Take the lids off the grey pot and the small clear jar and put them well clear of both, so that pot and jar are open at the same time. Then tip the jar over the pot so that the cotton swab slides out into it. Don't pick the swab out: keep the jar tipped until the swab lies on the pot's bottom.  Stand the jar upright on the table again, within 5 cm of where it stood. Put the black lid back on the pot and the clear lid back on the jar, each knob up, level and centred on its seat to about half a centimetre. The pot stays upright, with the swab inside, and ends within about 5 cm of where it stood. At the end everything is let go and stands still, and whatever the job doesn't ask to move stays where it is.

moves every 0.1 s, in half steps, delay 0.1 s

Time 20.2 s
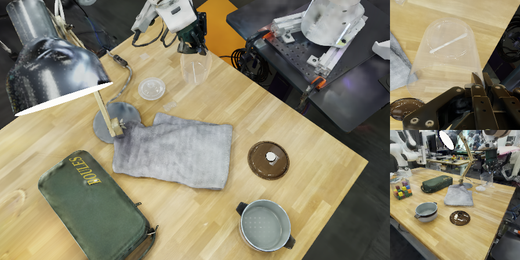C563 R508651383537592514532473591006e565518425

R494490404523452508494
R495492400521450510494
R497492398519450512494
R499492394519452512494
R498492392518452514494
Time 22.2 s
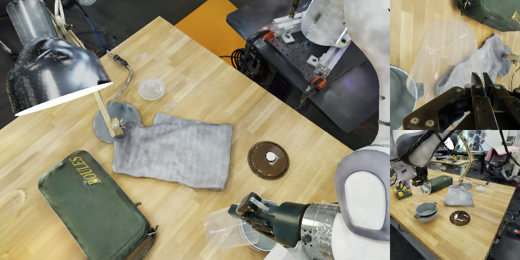C563 R521651278436571530443430544006e572551366

R500492500
R500492500
R500496500
hold
hold
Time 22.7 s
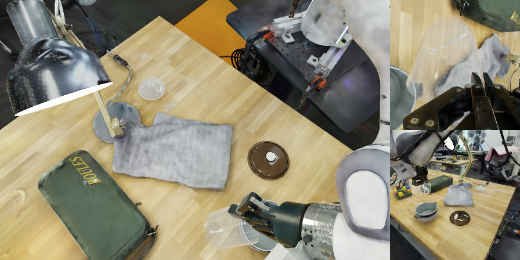C563 R521650278436571529443430544006e574551365

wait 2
R506496501496500515494
R512494503493502527494
R529496507489500551494
R533498507487500566494
R545506507486498578494
R549510507487500582494
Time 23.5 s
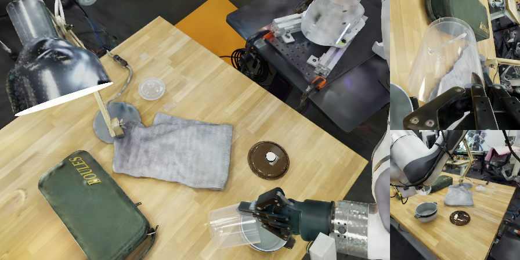C563 R528649280410537524480417552006e584553360

R537512504489500564494
R524512499492500541494
R502500498494500521494
R502498498498500516494
R512506499498500514494
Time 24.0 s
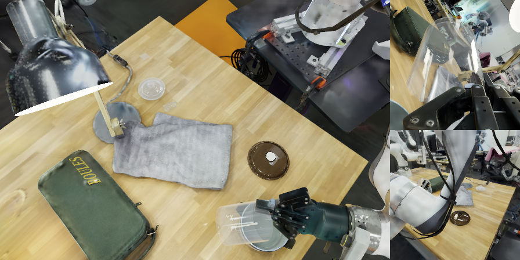C563 R534650281403503523511418557006e597567351

R512504499498500514494
R508500499498500514494
R506500501498500514494
R508502501498500514494
R510504499497500512494
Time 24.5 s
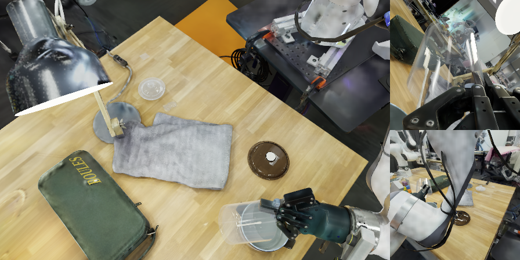C563 R537651281403491523521422559006e600573349

R506502499497500512494
R506502499497500512494
R506502499497498512494
R508502499497498510494
R504500500499500506494
